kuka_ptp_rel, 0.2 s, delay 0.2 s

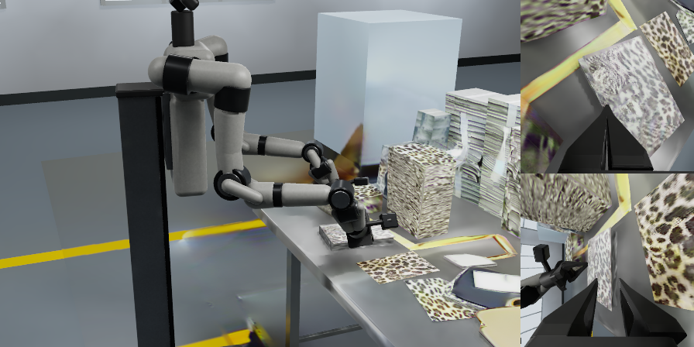R joints 9 4 23 -103 6 76 -53, 502 -197 75, 49 67 -55, 0 -64 -77, 33. L joints -1 4 -23 -88 10 53 -11, 532 -21 38, 39 -46 -80, -47 -84 26, 0. Torso joints 706. Base. Camera -118 -1677 834, 20 92 -34, 98 -21 0

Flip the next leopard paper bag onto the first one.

R: PTP_REL {A1 -0.77, A2 0.27, A3 0.00, A4 6.64, A5 1.25, A6 -3.48, A7 -3.70}
R: GRIP(33.6)
